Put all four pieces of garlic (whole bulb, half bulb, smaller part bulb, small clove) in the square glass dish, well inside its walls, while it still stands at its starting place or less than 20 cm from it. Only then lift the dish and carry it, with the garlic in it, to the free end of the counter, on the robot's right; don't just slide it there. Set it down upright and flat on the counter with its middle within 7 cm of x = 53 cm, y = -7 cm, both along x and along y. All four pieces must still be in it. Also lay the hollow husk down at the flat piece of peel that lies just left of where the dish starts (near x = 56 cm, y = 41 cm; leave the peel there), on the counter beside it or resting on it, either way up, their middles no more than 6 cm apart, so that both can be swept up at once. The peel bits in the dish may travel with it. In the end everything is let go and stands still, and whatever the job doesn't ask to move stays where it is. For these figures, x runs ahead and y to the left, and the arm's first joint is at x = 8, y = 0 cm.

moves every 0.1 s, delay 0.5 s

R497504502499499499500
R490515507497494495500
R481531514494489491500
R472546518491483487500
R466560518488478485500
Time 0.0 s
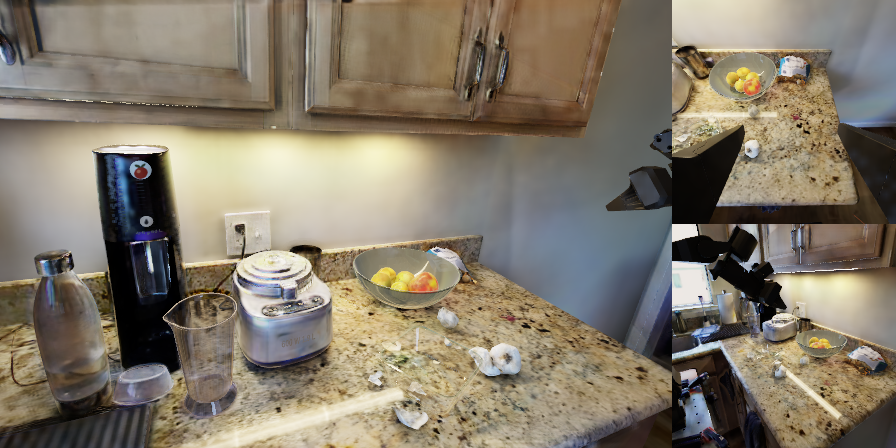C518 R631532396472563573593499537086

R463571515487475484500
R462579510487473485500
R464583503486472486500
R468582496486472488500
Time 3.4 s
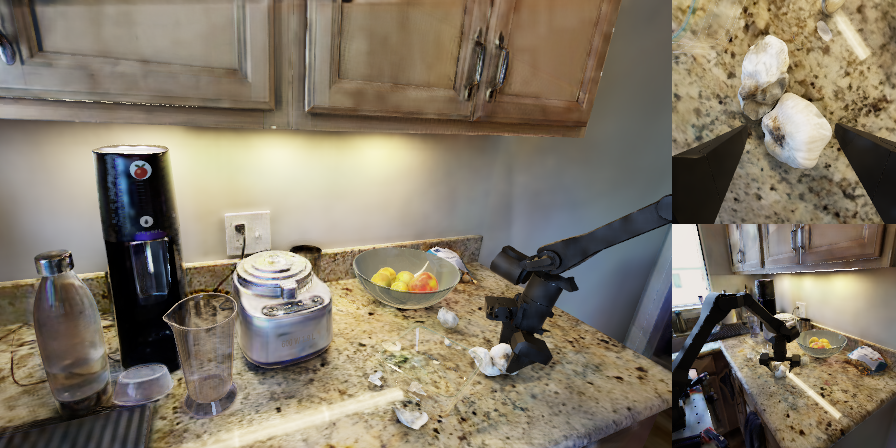C518 R597618399477597502527504596080

R500500500500500500490
R500500500500500500490
R500500501500500500490
R500500501500500500490
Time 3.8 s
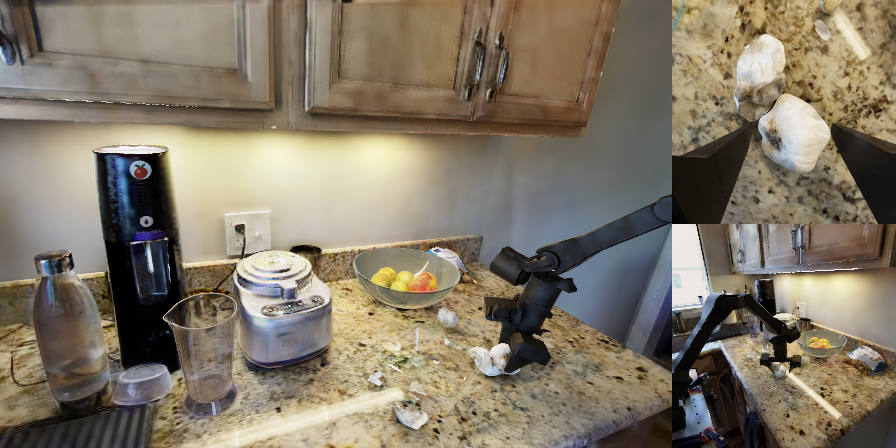C518 R597619400476597502528505596065

R499500500500500500495
R500500499500500500490
R501500500500500500495
R500500499500500500495
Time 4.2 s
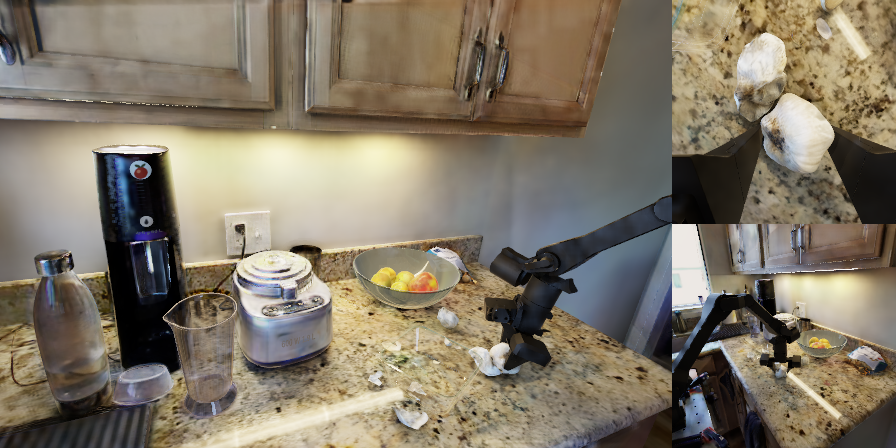C518 R597619400476597502528505596053

R500498500500500500495
R501495500500500500505
R501490502
R501486503
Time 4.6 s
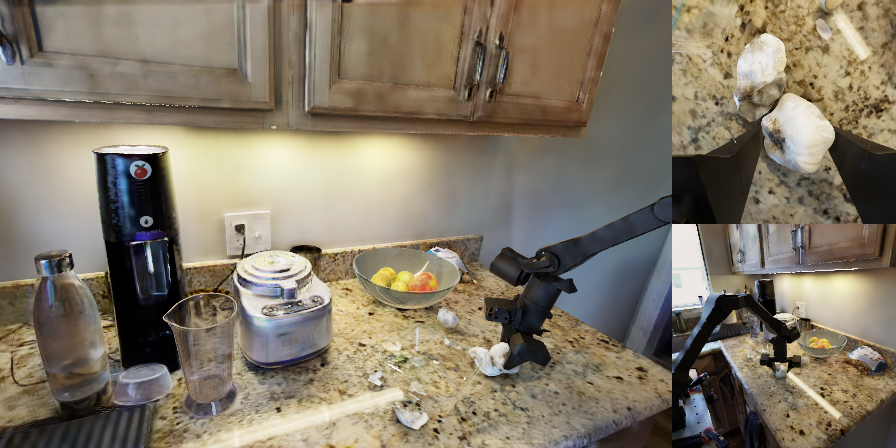C518 R597619400476597502528505596052

R502484503
R502484502
R501485502
R501489502
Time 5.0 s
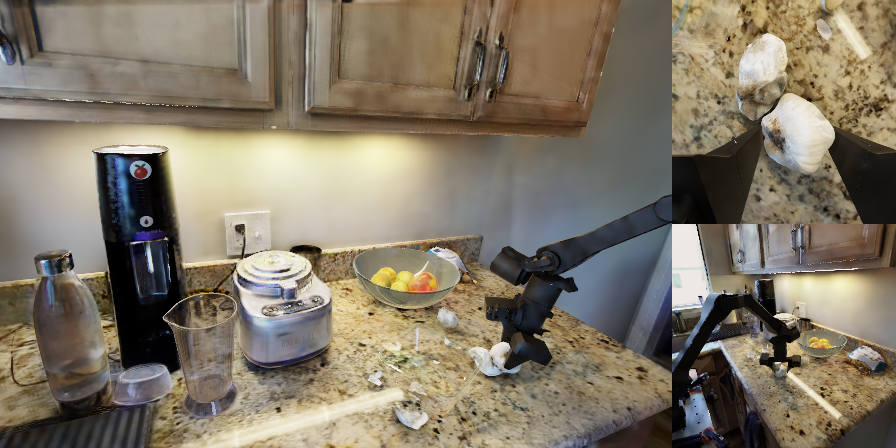C518 R598618400477597502528505596052

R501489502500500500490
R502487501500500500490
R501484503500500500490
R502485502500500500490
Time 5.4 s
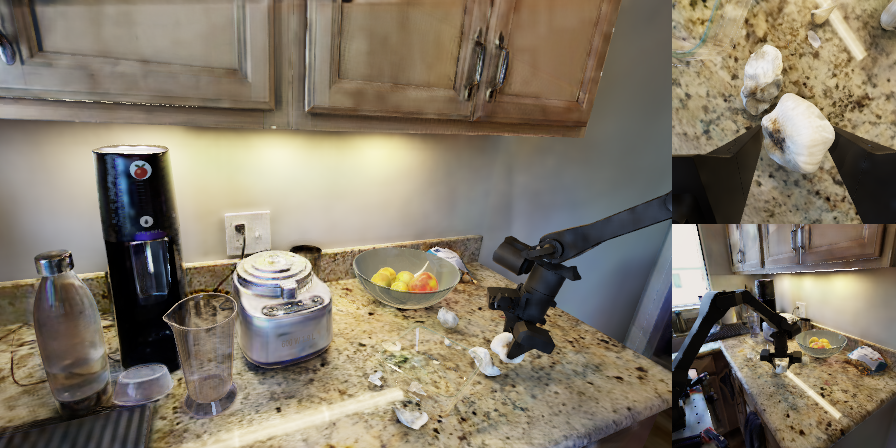C518 R598612401477597502528505596047

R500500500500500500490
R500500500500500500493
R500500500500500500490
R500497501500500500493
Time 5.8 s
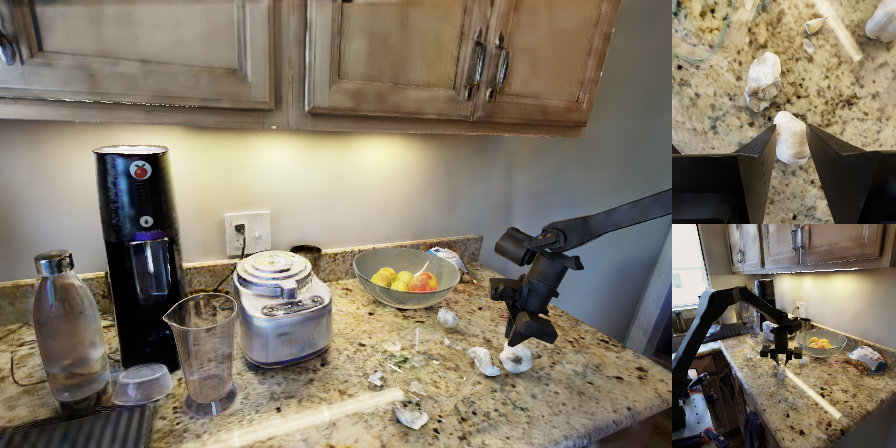C518 R599607401477597502528505596030

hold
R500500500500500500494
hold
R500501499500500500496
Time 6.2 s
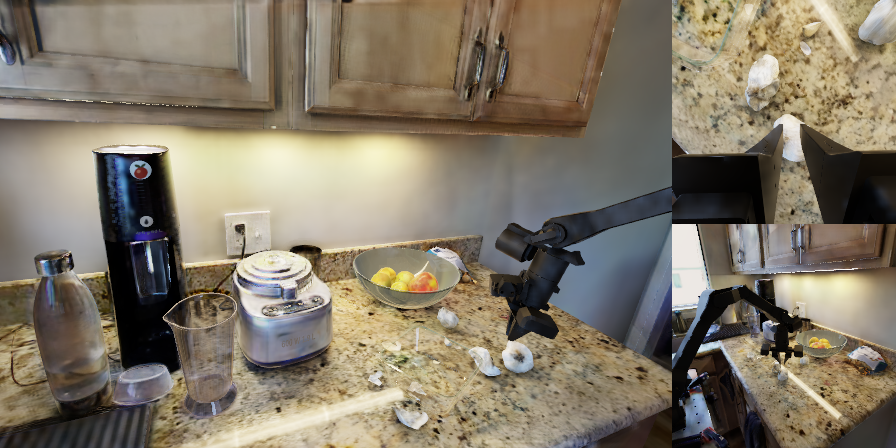C518 R599606402477597502528505596008

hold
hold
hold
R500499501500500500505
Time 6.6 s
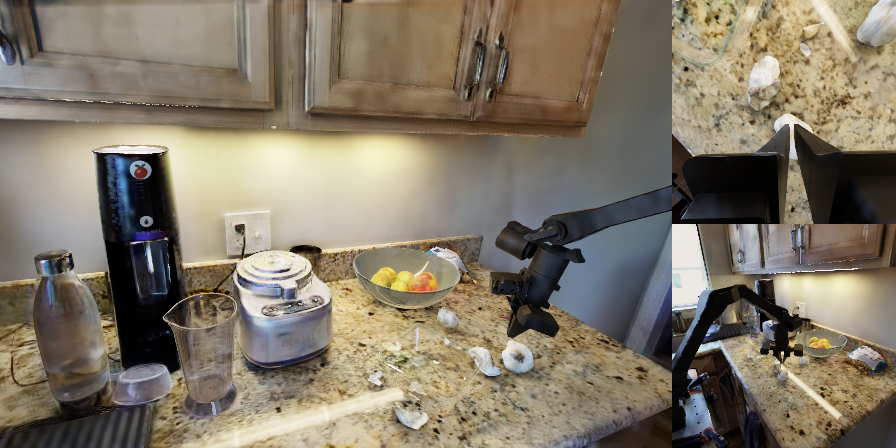C518 R599605402477597502528505596002

R500499500500500500540
R500500500500500500540
R501501500500500500540
R500500500500500500540
R500500500500500500534
R500499501500500500521
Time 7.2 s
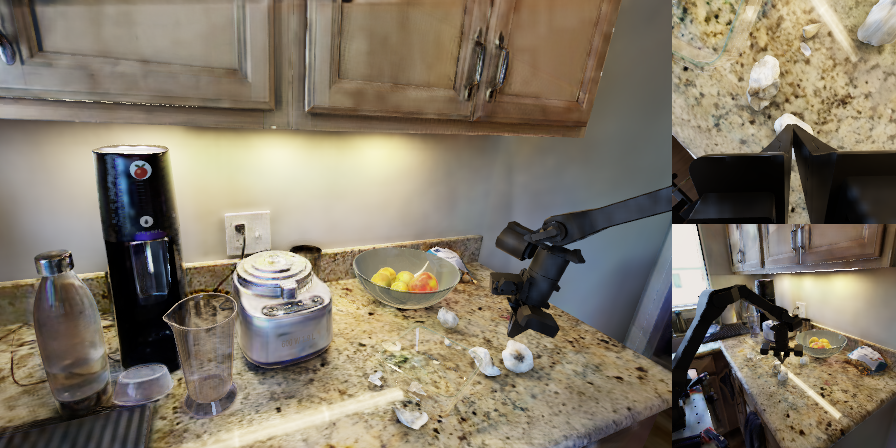C518 R599605402477597502528505596005

hold
hold
hold
hold
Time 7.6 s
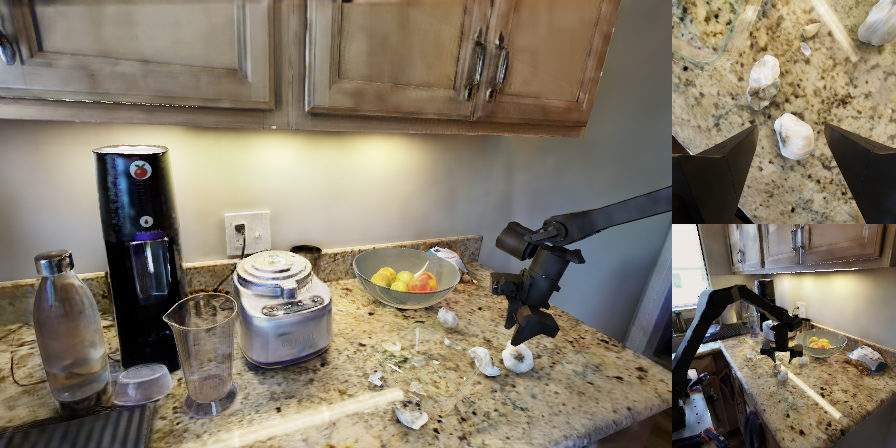C518 R599605402477597502528505596070

hold
hold
hold
hold
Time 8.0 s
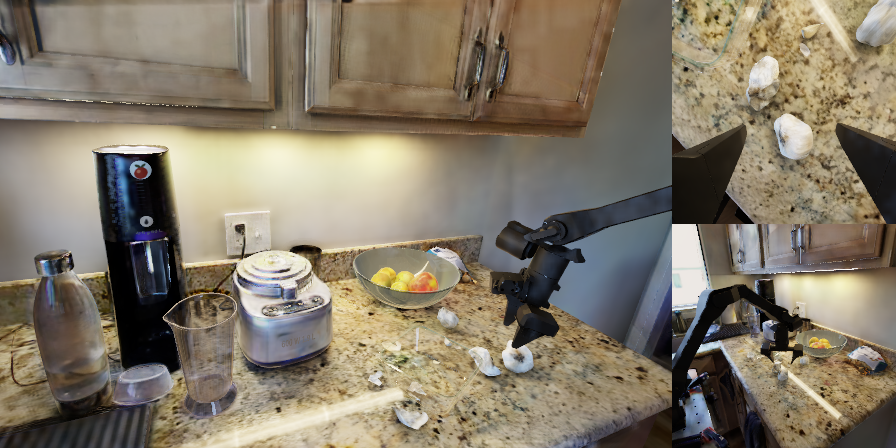C518 R599605402477597502528505596082

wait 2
R506503498501498501500
R510505498501496502500
R514507497501496502500
R514505497501496501500
R513505498502496502500
R513505498502496502500
R512505497501496502500
R504507499
R499510500
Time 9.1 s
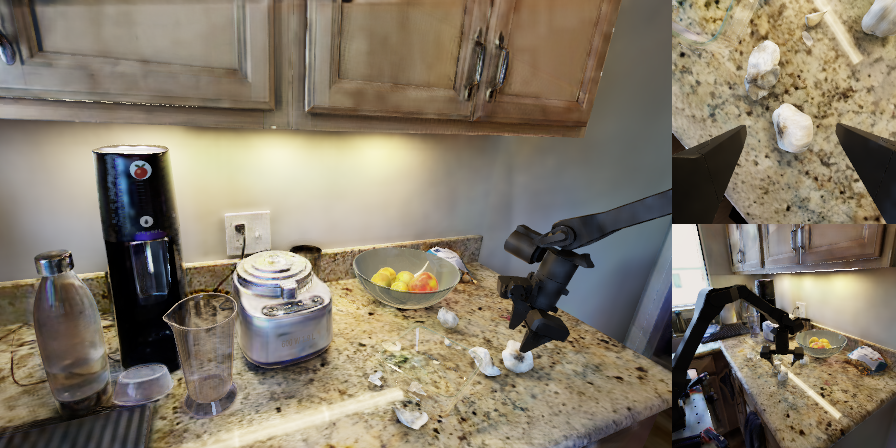C518 R603607401475597502523504597082

R497511501
R498511501
R498509500
R498508501
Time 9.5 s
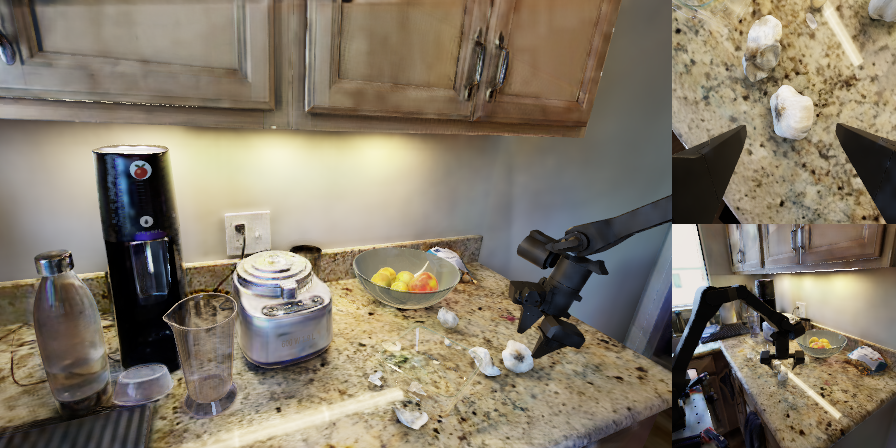C518 R608609400472596502518503598082

R498507500
R498507500
R498506500
R498506501
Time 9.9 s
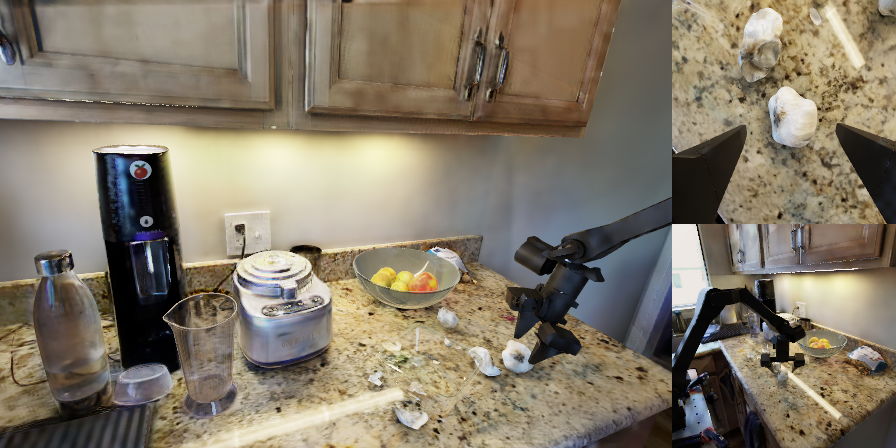C518 R607613401472596502517503598082

R499505501
R499505501
R499504500
R499504500
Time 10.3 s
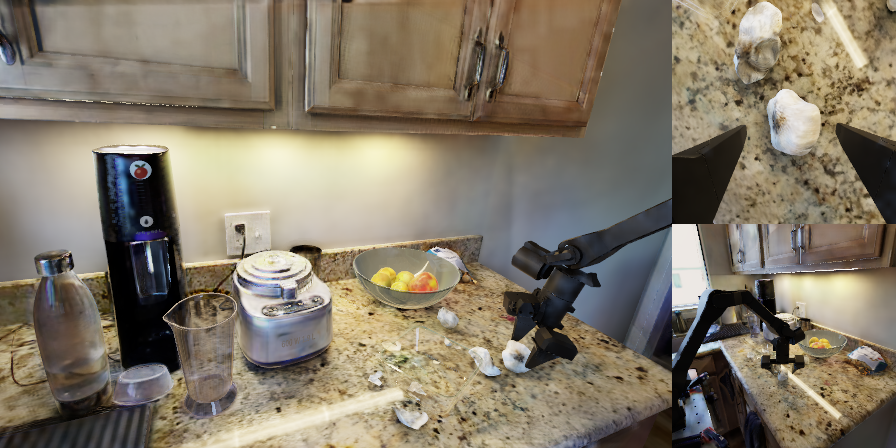C518 R606616401472596502517503598082

R499504501
R500506501
R499505500
R498504500
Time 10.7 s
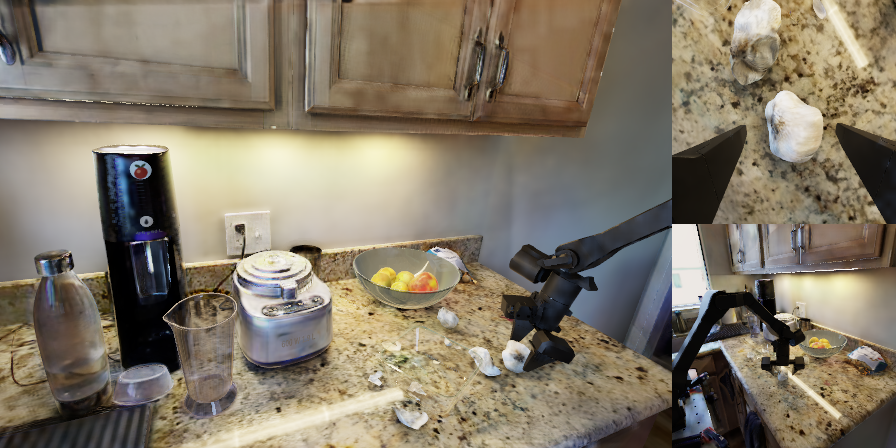C518 R605617401472596502517503598082

R499504500
R499504500
R500503500500501499495
R500501500500501499495
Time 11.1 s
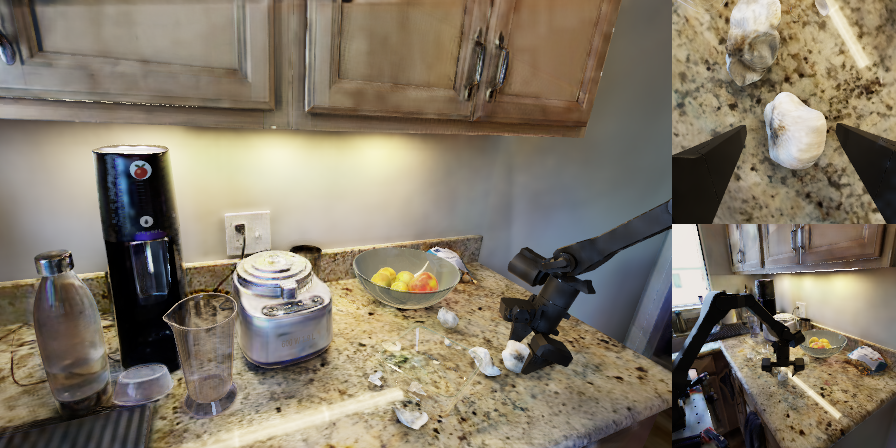C518 R605619401472596502517503598082

R501500500500500500490
R500500500500499500490
R501501499500500500490
R499499501501500500490
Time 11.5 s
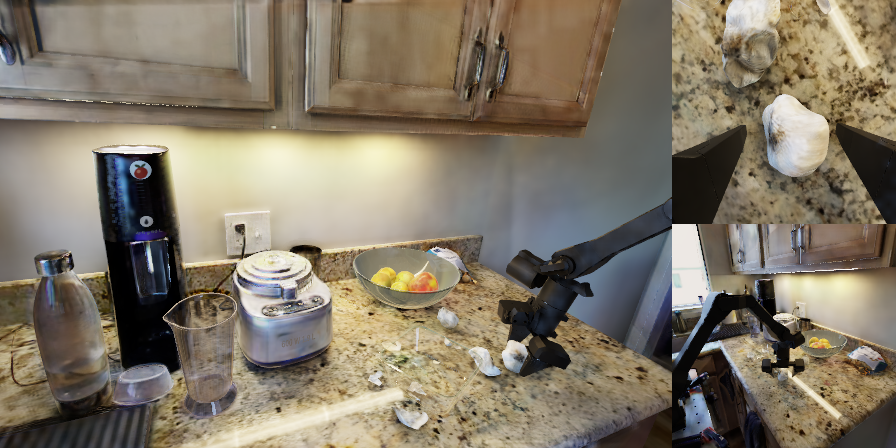C518 R604621401472596502517503598080

R500500500500500500490
R500500500500500500490
R500500500500500500490
R500500500500500500495
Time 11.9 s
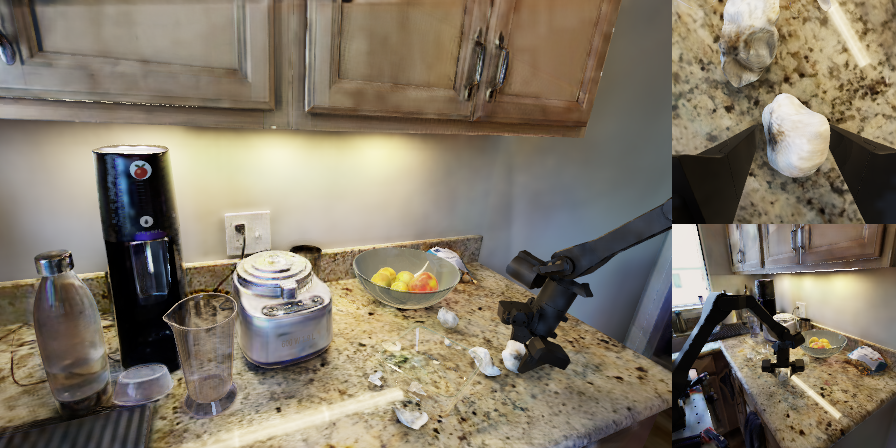C518 R605621401472596502518503598062

R500500500500500500490
R500499500500500500495
R500500500500500500495
R500500500500500500495
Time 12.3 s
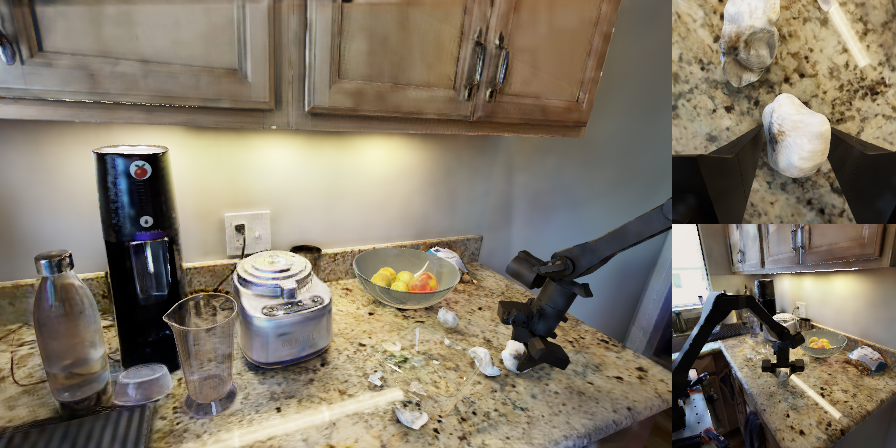C518 R604621401472596502518503598048

R500500500500500500505
hold
hold
R500497500
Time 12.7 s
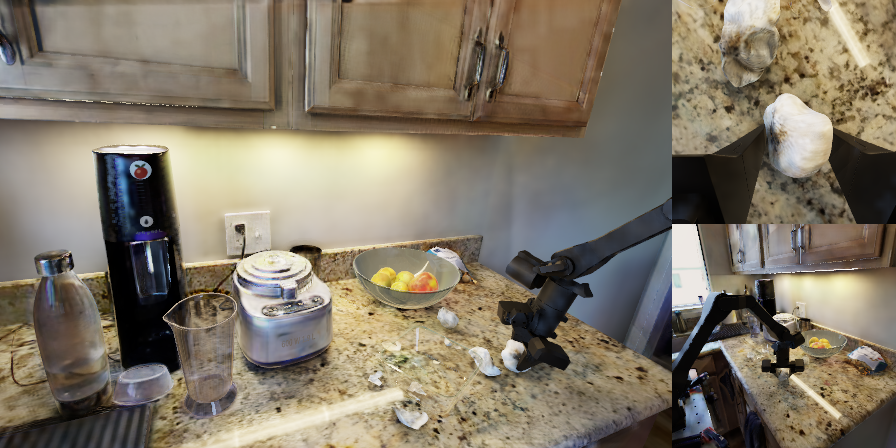C518 R604621401472596502518503598045

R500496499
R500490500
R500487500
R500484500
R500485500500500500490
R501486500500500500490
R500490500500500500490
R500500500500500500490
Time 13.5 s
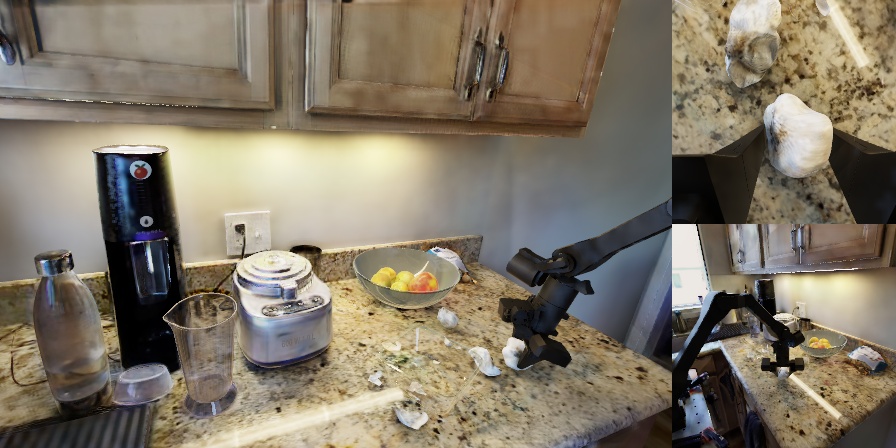C518 R605619401472596502518503598043

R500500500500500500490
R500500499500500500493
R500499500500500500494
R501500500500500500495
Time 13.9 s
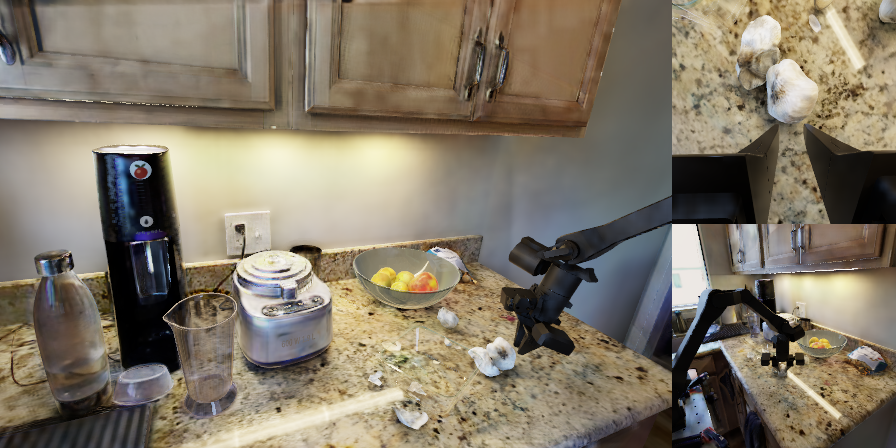C518 R604613401472596502518503598025

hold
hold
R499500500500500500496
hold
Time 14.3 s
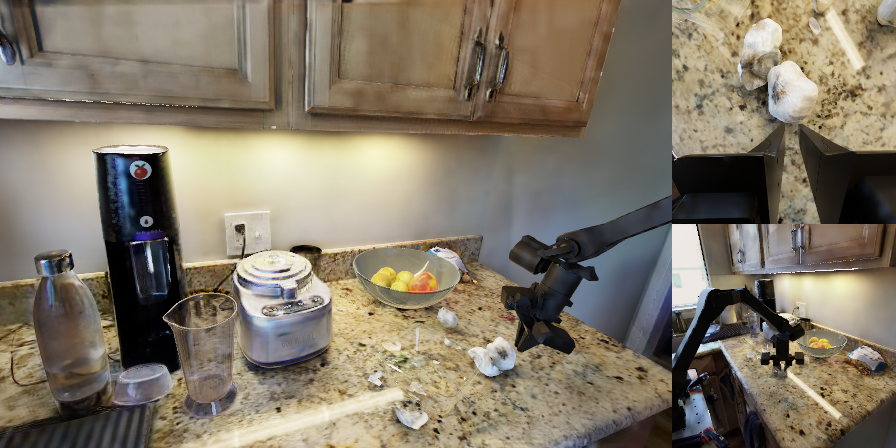C518 R604612401472596502517503598006

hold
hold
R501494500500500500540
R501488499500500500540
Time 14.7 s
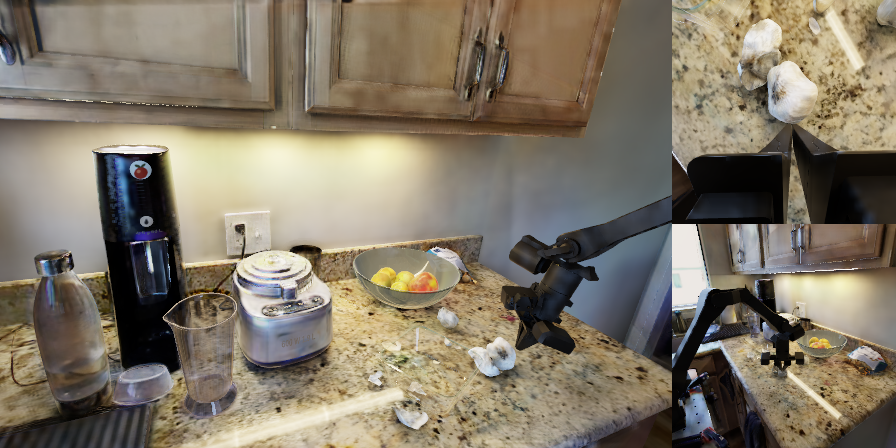C518 R604612401472596502517503598000

R501484500500500500540
R501484500500500500540
R501487500500500500523
R495492499500500500512
R489495498
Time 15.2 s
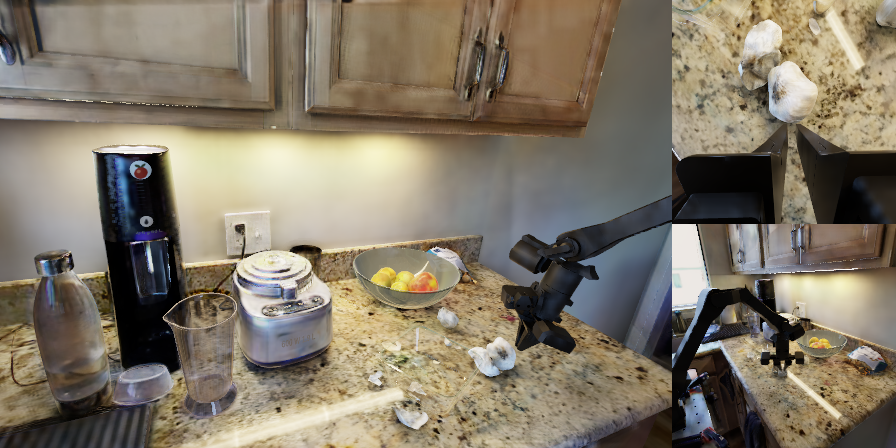C518 R605611401472596502518503598018

R485496496
R486498497
R487499497501498499500
R487500496502496498500
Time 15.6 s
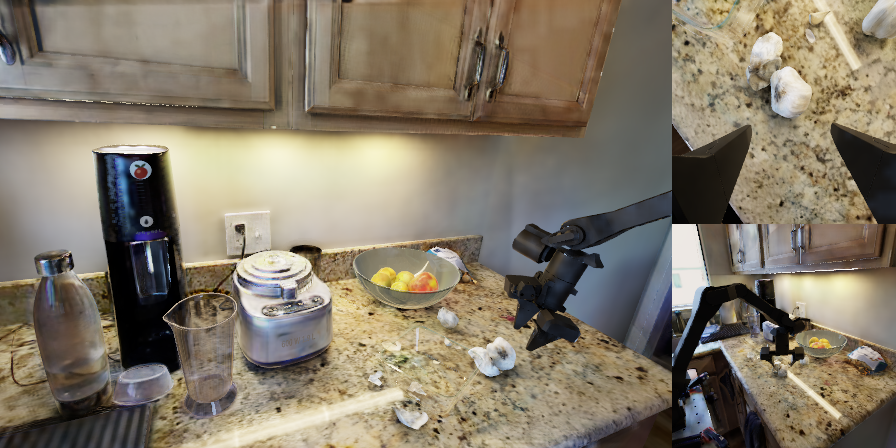C518 R605605401472596502518503598072

R487500497503495498500
R487501497503496498500
R490501497502496498500
R491501498502497498500
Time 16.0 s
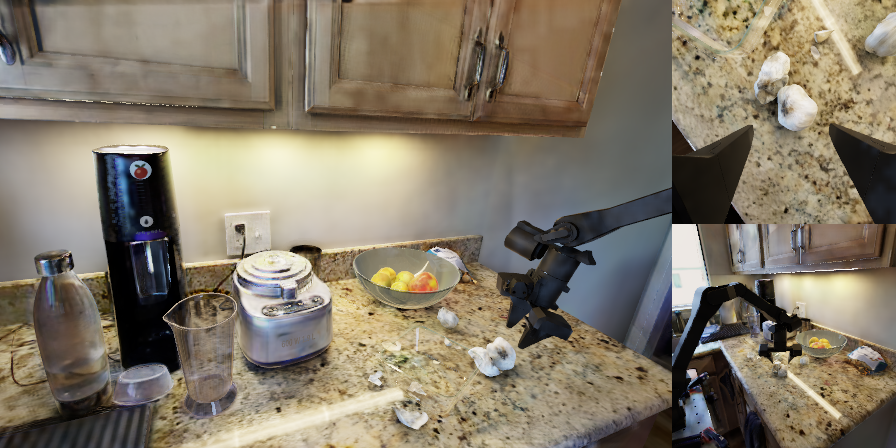C518 R599604400472596502517503598069

R493501498501497499500
R493501498501498499500
R493501499501498499500
R494501499501498499500
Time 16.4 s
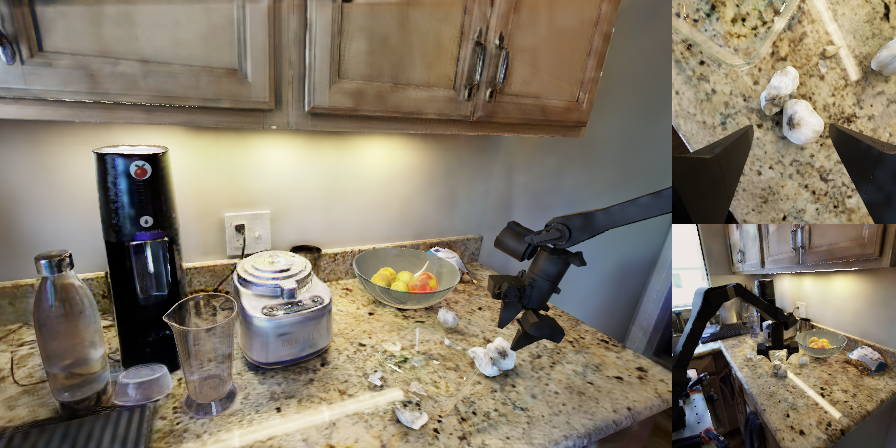C518 R594604398474597504511499599069

R495500499501498499500
R495501498501498499500
R495501498501498499500
R495501498501498499500
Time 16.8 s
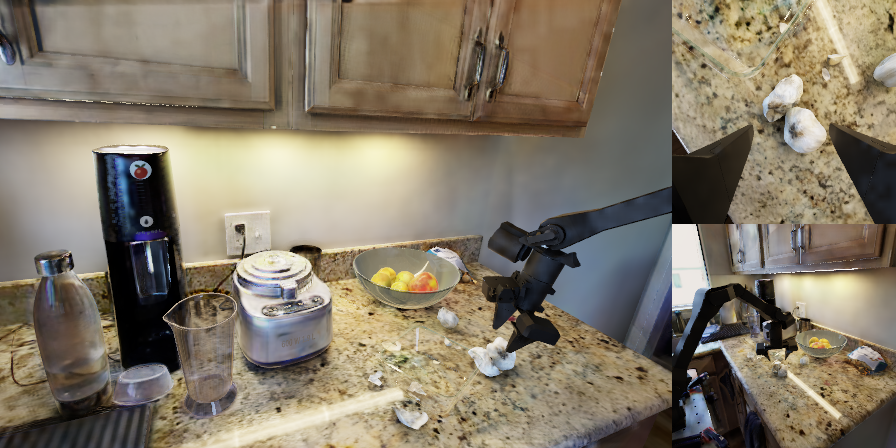C518 R592604398476597504508497600069

R495500499
R496501499501498499500
R496501500
R495500499501498499500
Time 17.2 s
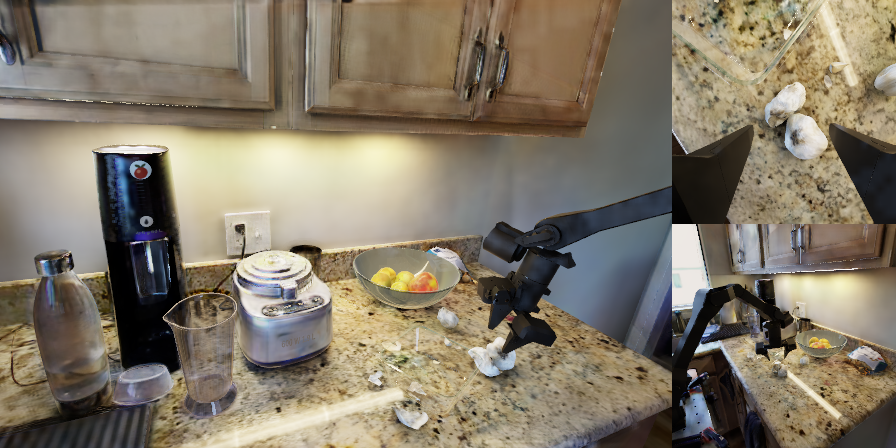C518 R589604397477597505505496600069

R495500498
R496500499501498499500
R496501499
R496500499501499499500
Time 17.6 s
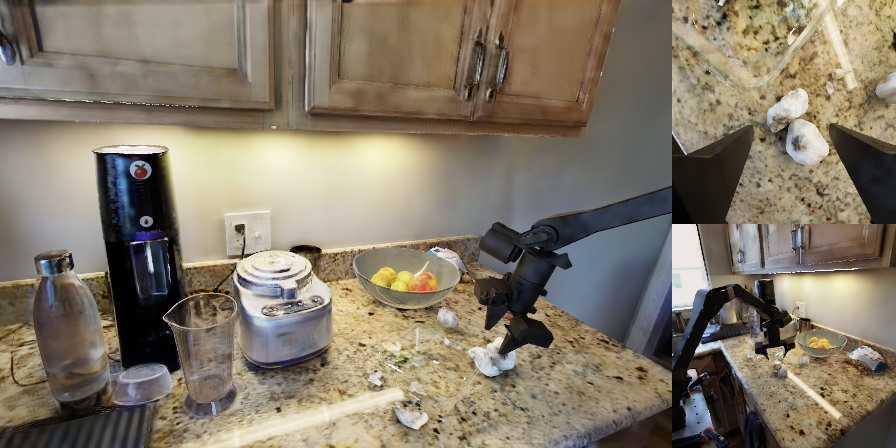C518 R588604397477597506503495600069

R498500499
hold
hold
hold
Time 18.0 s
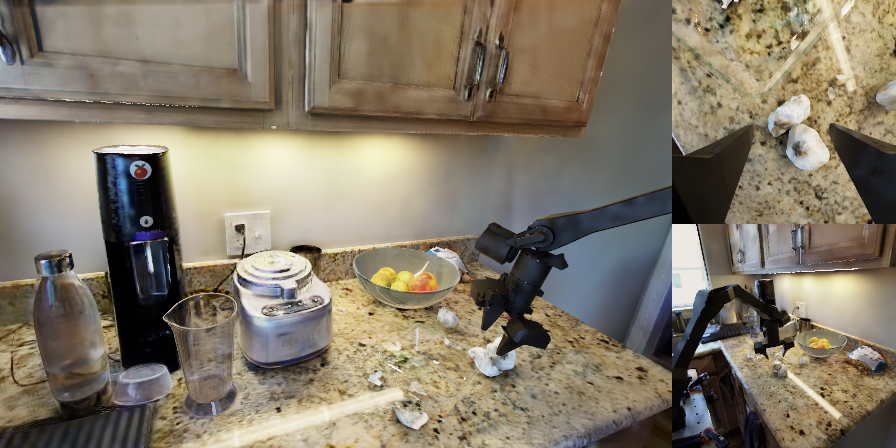C518 R586604396478597506500494600069

hold
hold
R499506501500499499500
R499512501499498498500
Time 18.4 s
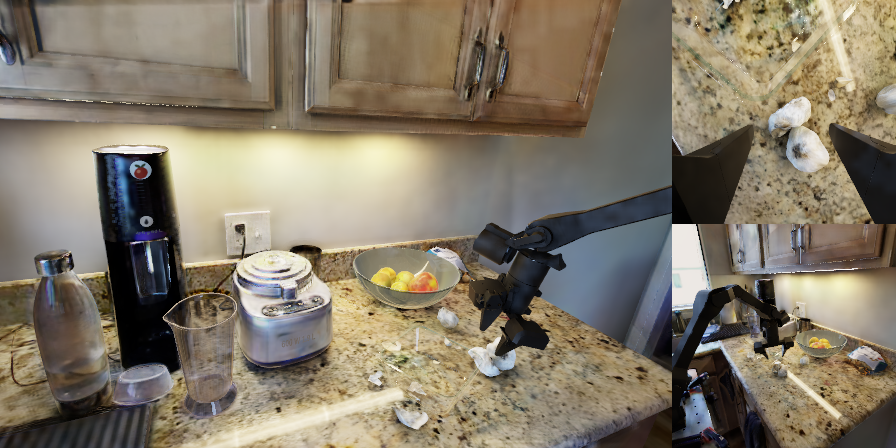C518 R585605396479597506499493600069

R500514501498498498500
R499512500
R499510500499499499500
R500510500499499498500
R499508500499498498500
R500508501
R500506501499499499500
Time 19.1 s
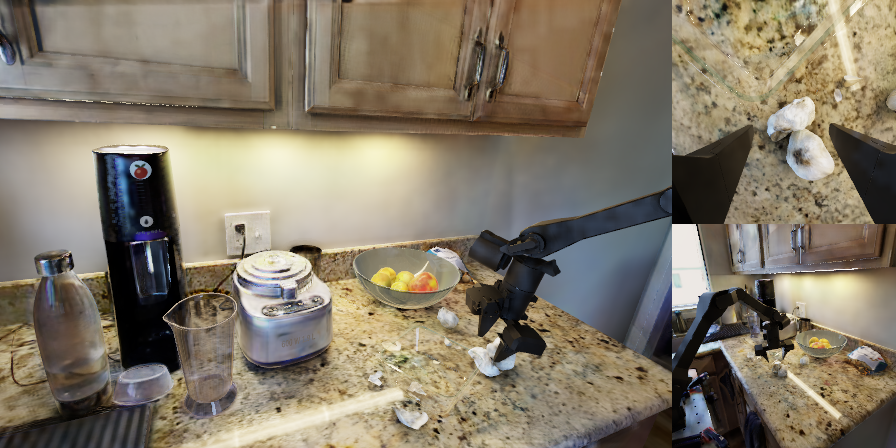C518 R585609396481598504497495600069

R500506500
R500506500499499499500
R500506500
R500505501
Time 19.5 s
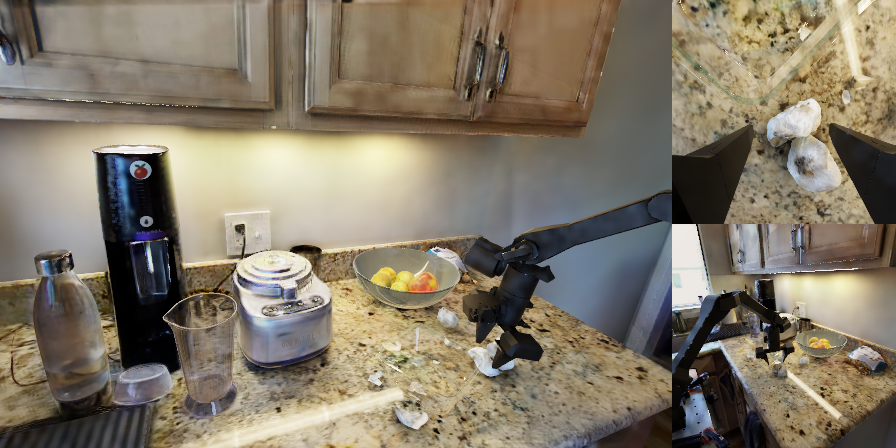C518 R585613396483598503496497600069

R499504500499499500500
R500505499
R500505500499500499500
R500504500
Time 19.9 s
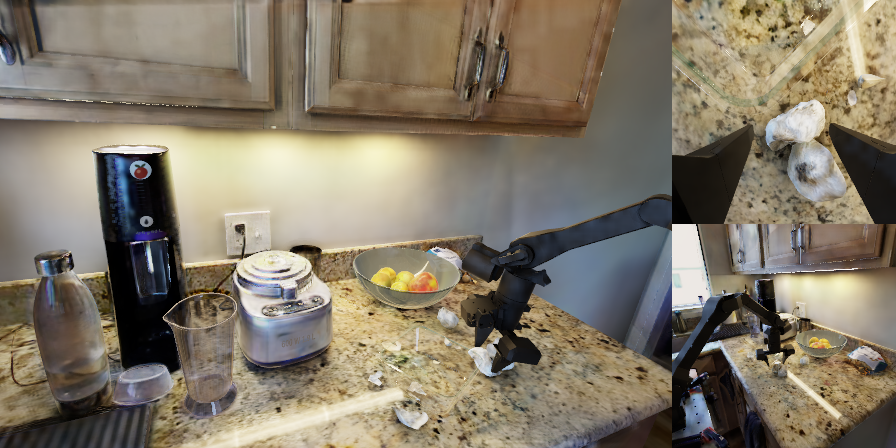C518 R585615396484599501494498600069

R500504501499499499500
R499503500
R499504500
R499505500
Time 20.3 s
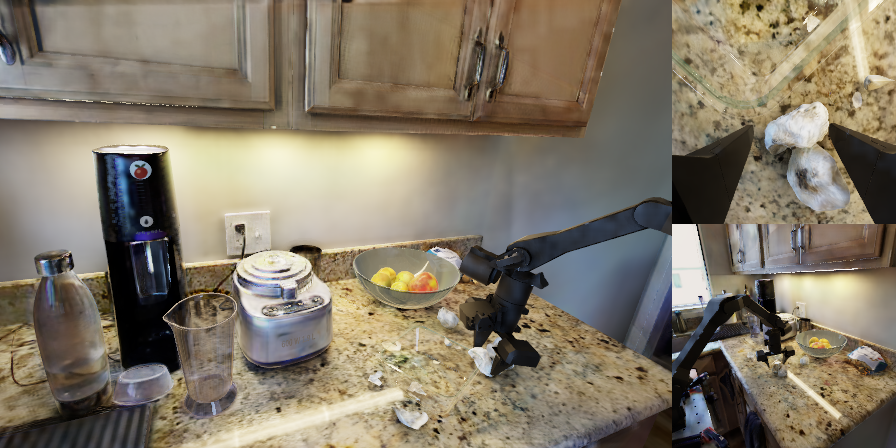C518 R585617396485599500493499600069

R500504500
R500502500500500500495
R500501500500500500495
R500500500500500500490
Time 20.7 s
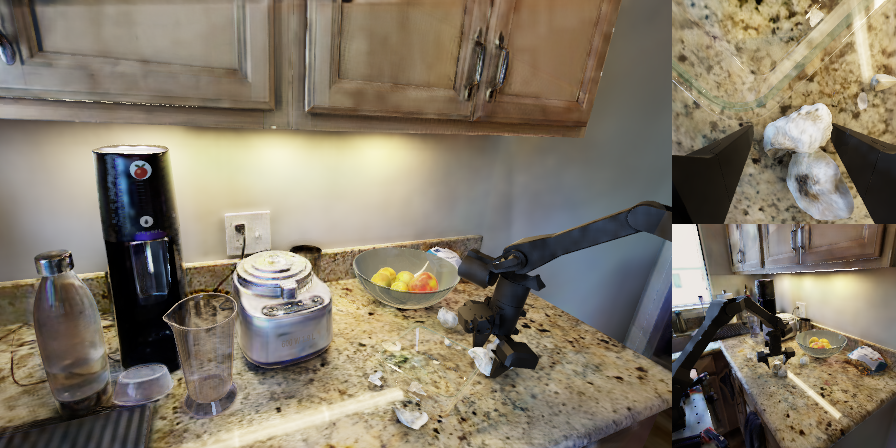C518 R585619396486599499492500600069

R500500500500500500490
R499499500500500500490
R500500500500500500490
R500500500500500500495
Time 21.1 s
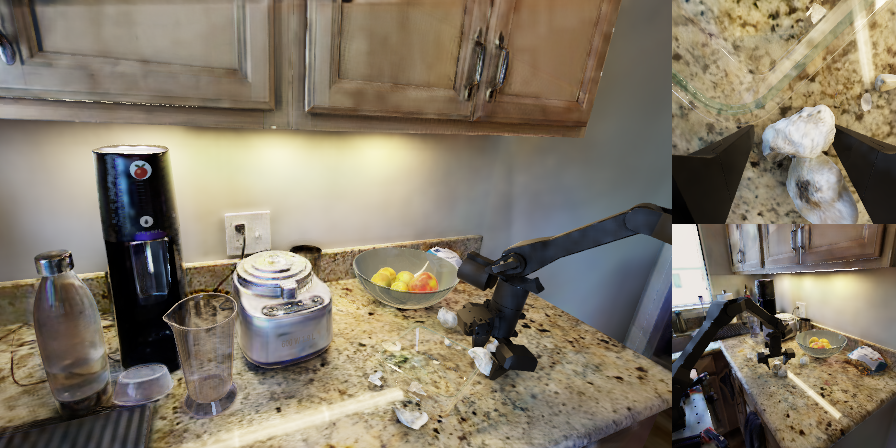C518 R585620396486599499492500600064

R500500500500500500490
R500499500500500500490
R500499500500500500495
R500500500500500500490
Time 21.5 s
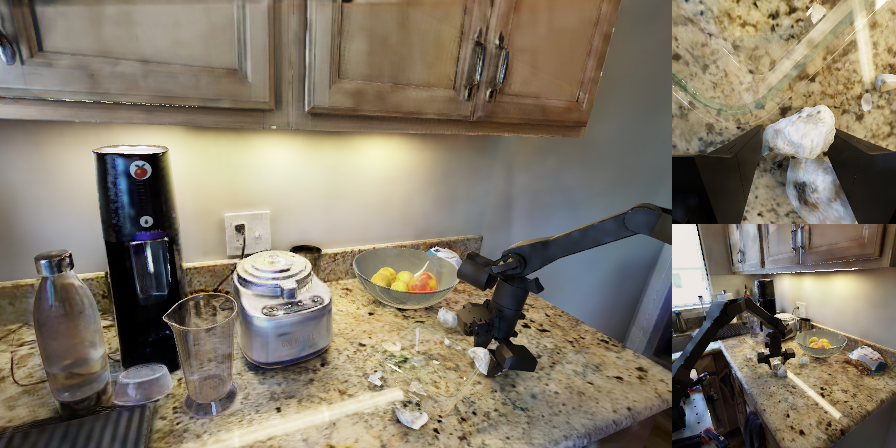C518 R585620396486599499492500600050

R499500500500500500495
R500500501500500500495
R500500500500500500495
R501501500500500500505
